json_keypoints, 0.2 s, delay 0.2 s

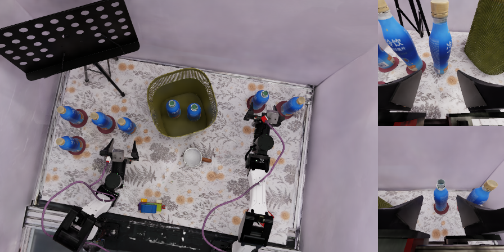R 608 -310 219, 100 -1 -9, -1 -100 1, 86. L 387 234 109, 99 8 -10, 8 -100 -1, 87. Camera 300 -60 1547, 14 2 -99, 16 -99 0
{"right": {"points": [488.6, -308.4, 229.8, 608.6, -256.6, 218.9, 607.6, -362.8, 219.6]}, "left": {"points": [267.5, 225.3, 121.2, 390.7, 181.2, 108.9, 382.6, 287.7, 109.6]}}

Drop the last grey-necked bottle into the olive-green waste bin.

{"right": {"points": [482.8, -309.1, 214.0, 601.8, -257.8, 191.9, 599.9, -365.0, 192.9]}, "left": {"points": [267.5, 225.2, 121.2, 390.7, 181.2, 109.0, 382.5, 287.6, 109.6]}}
